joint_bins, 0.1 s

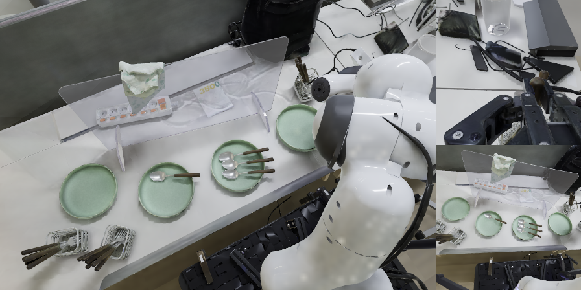R joints -34 29 -15 -114 -106 148 -39, 404 -585 202, 0 -87 -50, -100 0 1, 15. Camera 138 173 1039, 34 -17 -92, -45 -89 0

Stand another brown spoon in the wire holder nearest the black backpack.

128 128 128 128 128 128 128 0
